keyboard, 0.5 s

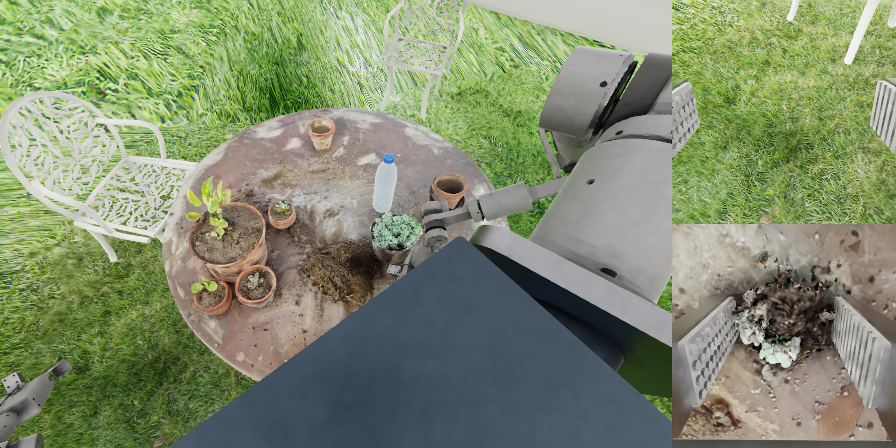R 198 907 391, -9 99 5, 41 -1 91, 49. L -724 880 157, -45 68 58, 79 1 61, 81. Base. Head -36 54. Camera 921, 1 82 57, 100 -1 0

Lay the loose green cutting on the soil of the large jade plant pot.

R> d1 r21 s3 x1
